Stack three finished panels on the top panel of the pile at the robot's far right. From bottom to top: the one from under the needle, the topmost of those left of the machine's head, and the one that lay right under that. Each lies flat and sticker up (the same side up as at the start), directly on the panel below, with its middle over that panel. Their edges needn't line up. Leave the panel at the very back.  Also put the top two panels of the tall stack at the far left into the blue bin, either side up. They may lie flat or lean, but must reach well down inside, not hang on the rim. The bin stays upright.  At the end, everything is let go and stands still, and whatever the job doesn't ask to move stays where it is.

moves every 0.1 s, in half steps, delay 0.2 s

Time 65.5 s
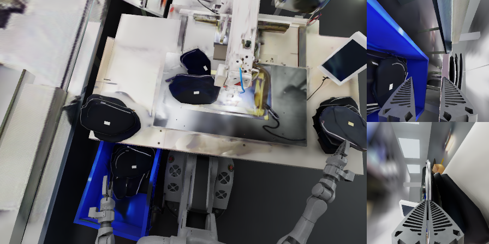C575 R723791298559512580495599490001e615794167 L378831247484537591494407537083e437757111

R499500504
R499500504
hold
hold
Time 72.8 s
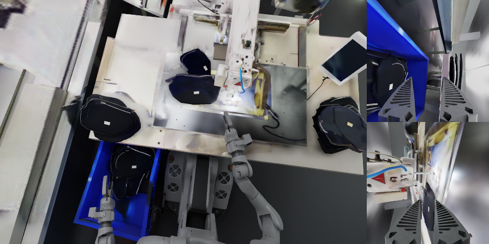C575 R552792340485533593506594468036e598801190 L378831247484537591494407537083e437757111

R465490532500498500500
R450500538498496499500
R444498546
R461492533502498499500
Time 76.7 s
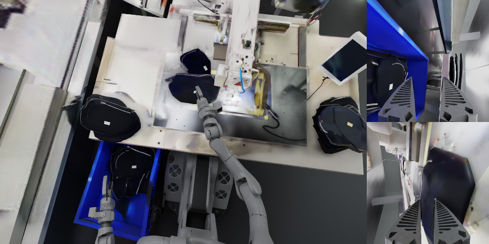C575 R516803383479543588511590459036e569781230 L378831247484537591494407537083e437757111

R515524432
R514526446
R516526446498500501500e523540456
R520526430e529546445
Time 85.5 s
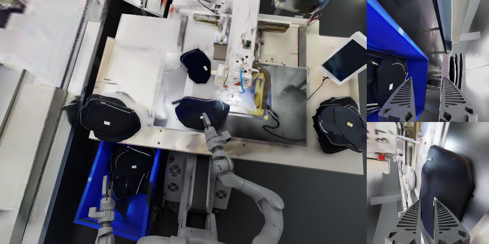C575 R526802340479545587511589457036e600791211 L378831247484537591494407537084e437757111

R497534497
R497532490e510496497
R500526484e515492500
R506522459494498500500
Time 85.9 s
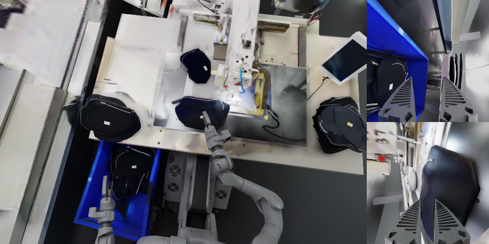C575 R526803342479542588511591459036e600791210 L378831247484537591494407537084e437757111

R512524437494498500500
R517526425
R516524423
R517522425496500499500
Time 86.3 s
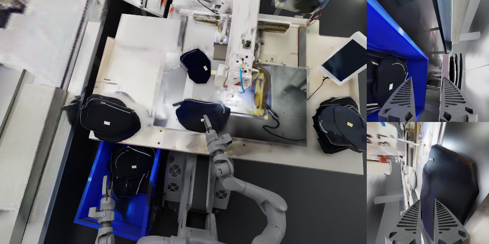C575 R527803335478542588511591460035e604790207 L378831247484537591494407537084e437757111

R517524425
R513496442
R508468461
R510468454505500503500
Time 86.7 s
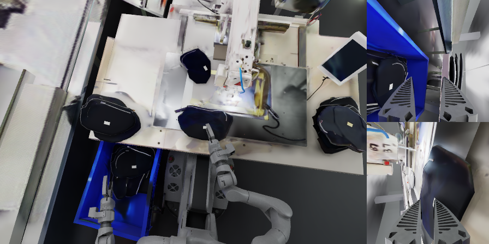C575 R530803322479542588511591459035e611790199 L378831247484537591494407537084e437757111

R517472441516500504500
R514502453507500502500
R516514450506500500500
R517510441511500503500
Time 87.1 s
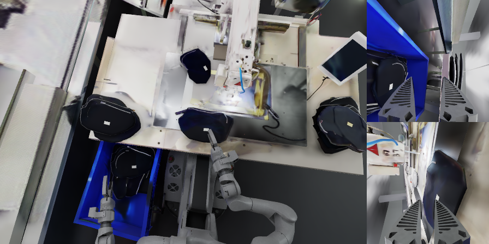C575 R532797313478538590510592463036e616789192 L378831247484537591494407537084e437757111

R517518440509500504500
R514524453
R510528462502502499500
R508524469504502499500e500504446
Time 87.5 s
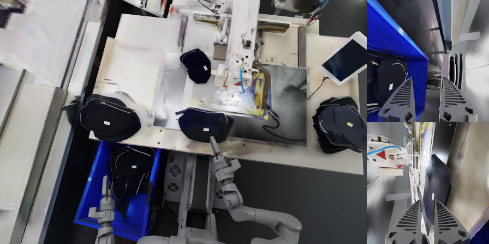C575 R535798303477531592508595470036e620788180 L378831247484537591494407537084e437757111

R505522474e501504450
R504520478500498500500
R504514484
R503512487500500500500
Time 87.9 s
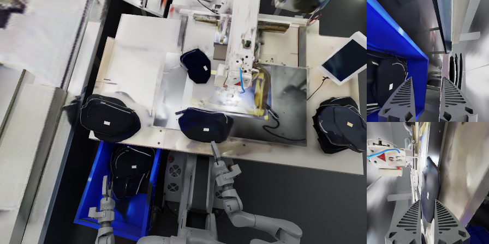C575 R537802298478529593508596472036e621789171 L378831247484537591494407537084e437757111

R501510487e495504474
R501508487502500501500e497502472
R498510484
R500514485
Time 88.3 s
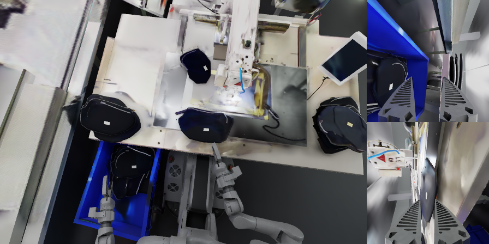C575 R538803296477528593507596473036e622788168 L378831247484537591494407537084e437757111

R500512492
R498508494
R497506497
R497504497
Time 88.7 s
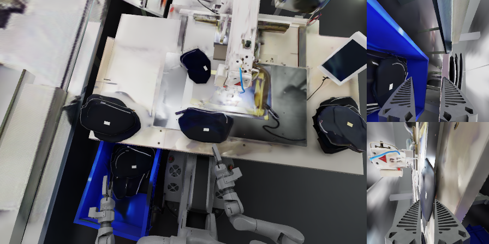C575 R538804294477527594507596474036e622787165 L378831247484537591494407537084e437757111

R497504497
R499506496
R499504496
hold
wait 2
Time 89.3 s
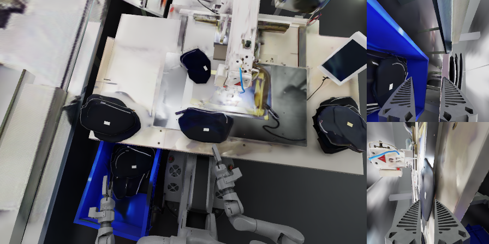C575 R538804294477527594507596474036e622788165 L378831247484537591494407537084e437757111

R495514512
R492528523
R493526529
R494512531
R494500533
R495494535
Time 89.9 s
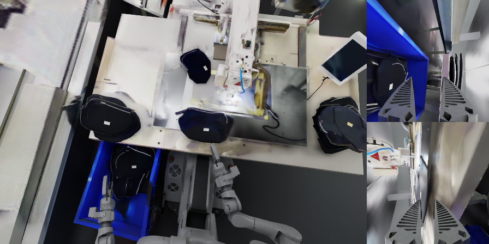C575 R536810297477529593507596472036e620790166 L378831247484537591494407537084e437757111

R497492534
R496492532
R496492532e483514515
R496492532e483514513
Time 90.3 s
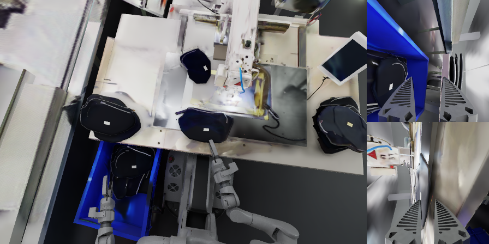C575 R535811301477528593507596473036e618792170 L378831247484537591494407537084e437757111

R496498518504500501490
R500498506509500502490
R503496503509500502482
R505498503509500502488
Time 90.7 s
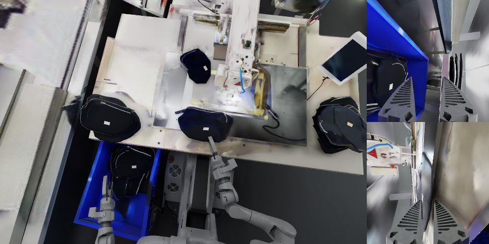C575 R534810307477525594507597476028e615794172 L378831247484537591494407537084e437757111

R505496503509502502483
R505498503509502502489
R507474496518502504493
R509456489522502506494
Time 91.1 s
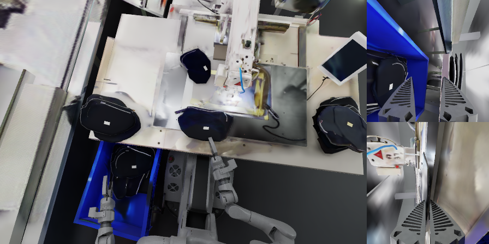C575 R534808307476518595506598482007e615794169 L378831247484537591494407537084e437757111

R531446471516504504500
R551440457509506502500
R562432452506508500500e538458448
R563434450506508500496e540452448
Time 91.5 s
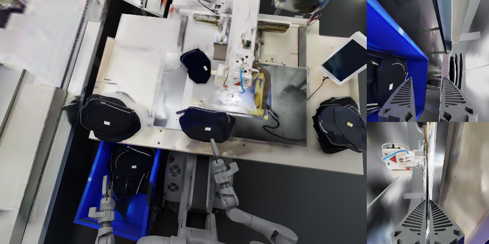C575 R537799303477507597502600494005e617792163 L378831247484537591494407537084e437757111

R536470465
R515494488
R508496500
R507494502
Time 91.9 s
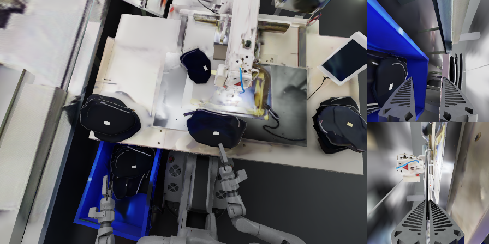C575 R545790295481503598501600497005e623785156 L378831247484537591494407537084e437757111

R507494504
R507494504
R504498501
R502498501
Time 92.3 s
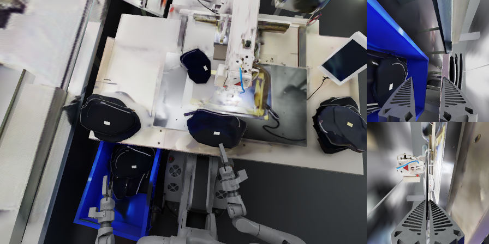C575 R546790295481503598502600497005e623785156 L378831247484537591494407537084e437757111

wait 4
R529492494500504500496
R557486487500508500496
R568486482500508500496
R542496487
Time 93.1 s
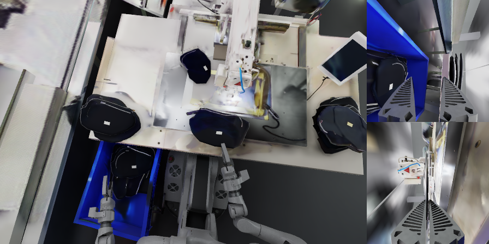C575 R550788295483503599501600497005e625782155 L378831247484537591494407537084e437757111

R541494485499506498496e514470474
R558490484498508499496e517458471
R562502475496508499496
R535512478496504499496
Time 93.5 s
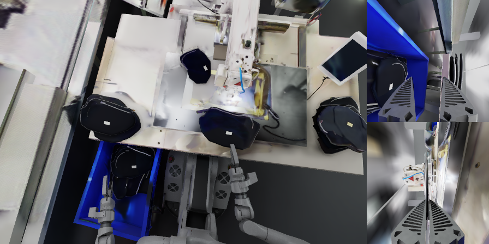C575 R562783293489501599501600499005e630774153 L378831247484537591494407537084e437757111

R539504483496504499496
R556492485498508501496e524428496
R560496477498508499496e500450448
R537530476492504500496
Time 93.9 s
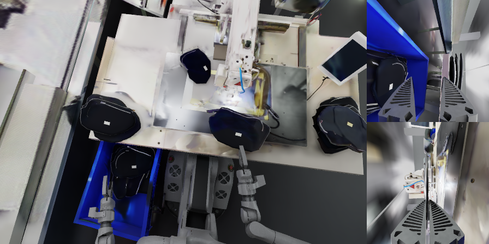C575 R574780291494501600500600499005e635762150 L378831247484537591494407537084e437757111

R551542474488506501496e474496412
R565542474488510501496e463508400
R575526478492512502496
R546514487496506501496
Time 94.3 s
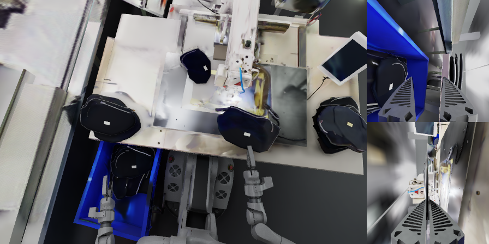C575 R583777289498501600502600499005e634757141 L378831247484537591494407537084e437757111

R545512492496506501496
R561502496498508501496e469512453
R573502495498510501496e464516450
R546502496498508501496
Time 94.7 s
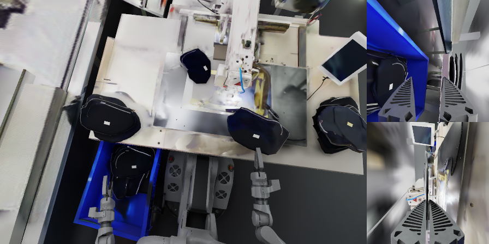C575 R595778288504503600501600497005e628758129 L378831247484537591494407537084e437757111

R545502498500506500496
R559498503500508500496
R573502501498510501496
R543504499498506501496e481516484
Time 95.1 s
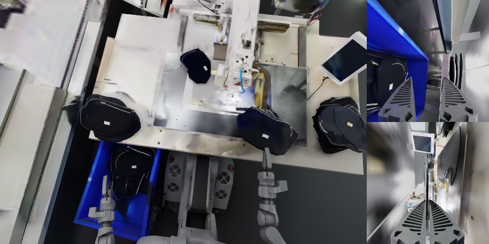C575 R606777287510503600501600497005e624760123 L378831247484537591494407537084e437757111

R544508501498506501496e480520489
R560498509500508500496
R573494509502510499496
R543498507502506499496
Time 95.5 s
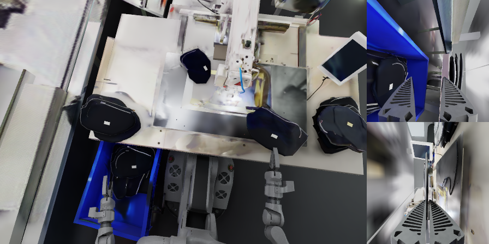C575 R618778288515504599500600496005e621762121 L378831247484537591494407537084e437757111

R543500507500506500496
R559498511500508500496
R573498511500510500496
R545498506500506500496e493518506
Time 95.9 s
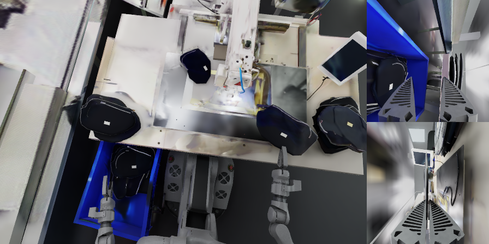C575 R629778289521504598500600496005e621764121 L378831247484537591494407537084e437757111

R543498507500506500496e494518508
R559496511502508499496
R572500512500510500496
R544496509
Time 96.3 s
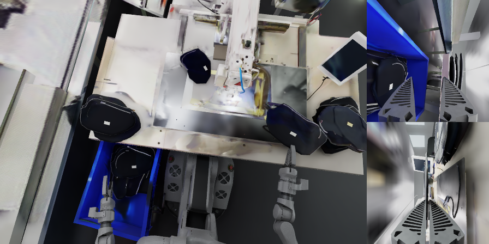C575 R641778290527504596500600496005e620767123 L378831247484537591494407537084e437757111

R542496509502506499496
R559498511502508499496
R572498512500510500496
R542498509
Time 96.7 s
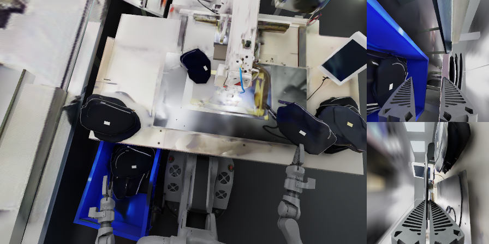C575 R653778292533503594500600496005e621768126 L378831247484537591494407537084e437757111

R542494511500504500496e500516516
R559498511500506500496e502518522
R573496511502510499496
R544496509502506499496
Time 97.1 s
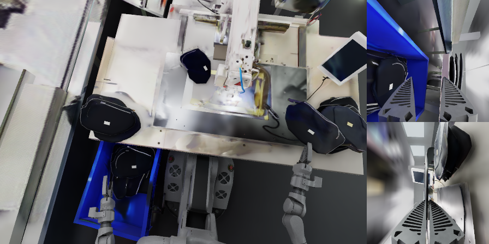C575 R664778294537504593499600496005e622770129 L378831247484537591494407537084e437757111

R542498509500506500496
R557500512500508500496
R570502514500510500496
R542500509e500518523
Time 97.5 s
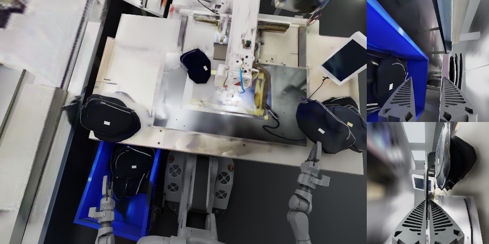C575 R676777295543503590500600497005e624772133 L378831247484537591494407537084e437757111

R542496509500506500496e498520523
R559498511500508500496
R572496514502510499496
R540498512
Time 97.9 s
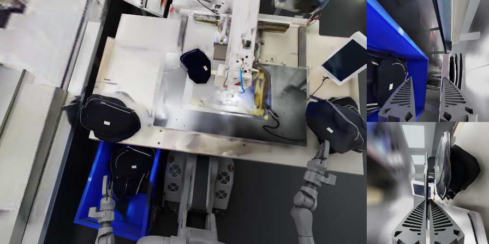C575 R688778296548504587499600496005e625774138 L378831247484537591494407537084e437757111

R540496512500504500496
R557504512500506500496
R570508512500508500496e501520541
R540500510e496522530
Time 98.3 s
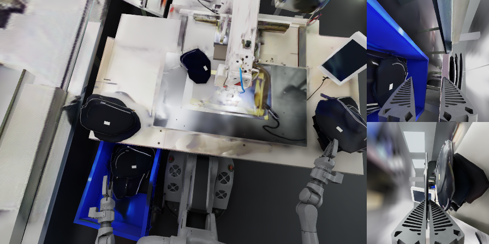C575 R697778298552503585499600497005e626775143 L378831247484537591494407537084e437757111

R536502509501504502496
R539516508498504501496
R541518507498504501496
R531510508499504502496
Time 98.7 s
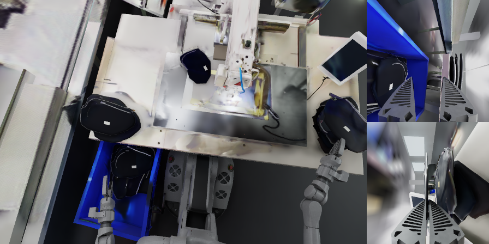C575 R710780299557504582498600496005e627777149 L378831247484537591494407537084e437757111

R523506508e496514522
R512512507496500501496e494514516
R505518503497500503496
R499518504497500503496
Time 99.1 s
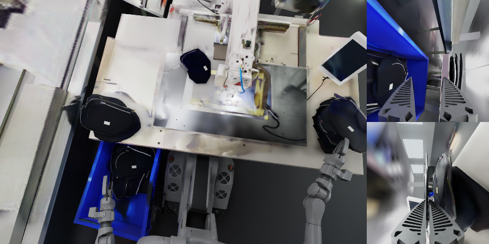C575 R716783300559506581497600495005e627778153 L378831247484537591494407537084e437757111

R497518505497500503496
R499514502497500503496
R502514501497500503496
R502516501495500503496
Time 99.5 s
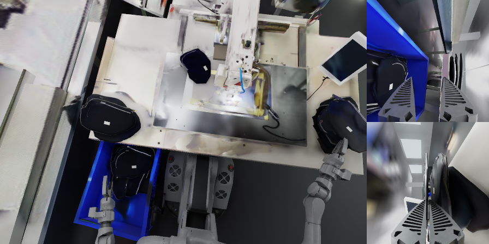C575 R716785300559509580495600493005e627779154 L378831247484537591494407537084e437757111

R499514502
R497508503
R499506502
R499504502
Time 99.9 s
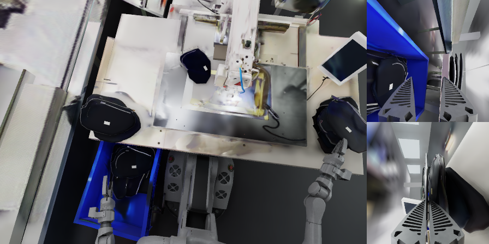C575 R717787300559511580494599490005e627779155 L378831247484537591494407537084e437757111

R499504502
R498504501
hold
hold
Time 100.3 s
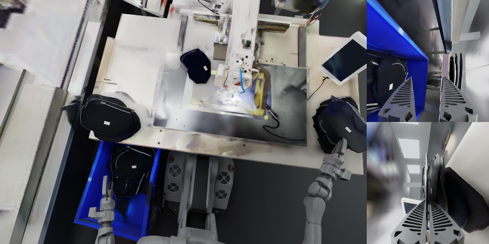C575 R717788300559512580494599490005e627778155 L378831247484537591494407537084e437757111

R498500501495500503514
R498500501489500507507
R502492499488500508516
R501496498486500508510
R499496498486500508517e507490511
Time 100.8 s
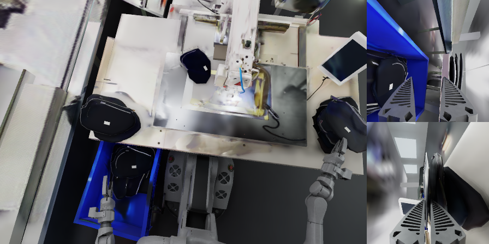C575 R717788300558518579490598485014e629777155 L378831247484537591494407537084e437757111

R500496500488500509513e506494515
R490486484495500505507
R477482469
R467492455499498498505
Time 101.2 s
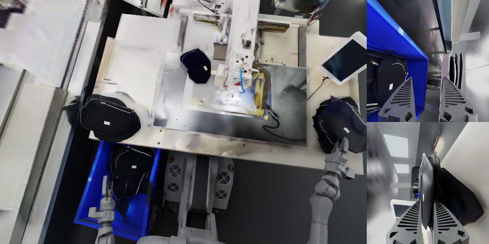C575 R717790300557529577483596476032e630774157 L378831247484537591494407537084e437757111

R467490449499498498505
R464468443503496497520
R461446440505494495518e467518439
R457440439507492494526
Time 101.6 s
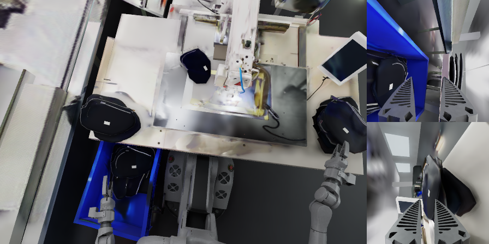C575 R710781292556527579485596478040e627776148 L378831247484537591494407537084e437757111

R457438441507490494518
R476468463503494497509
R492500486
R499506496
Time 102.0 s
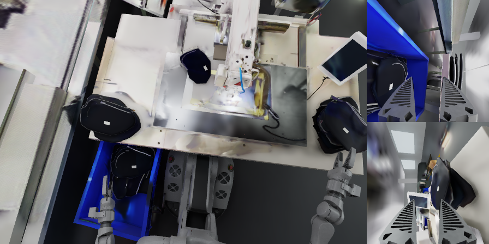C575 R703768282552520583489598483068e622778138 L378831247484537591494407537084e437757111

hold
hold
hold
hold
hold
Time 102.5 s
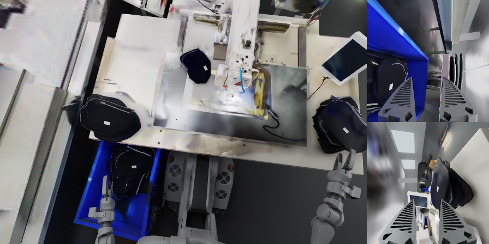C575 R702768280552520583489598483069e621778136 L378831247484537591494407537084e437757111

hold
hold
hold
hold
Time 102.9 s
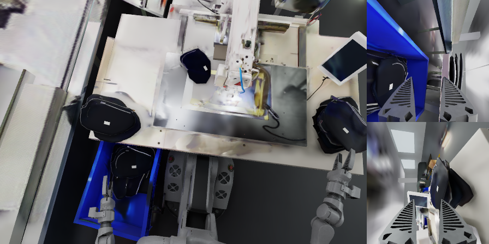C575 R702768280552520583489598483069e621778136 L378831247484537591494407537084e437757111

hold
hold
hold
hold
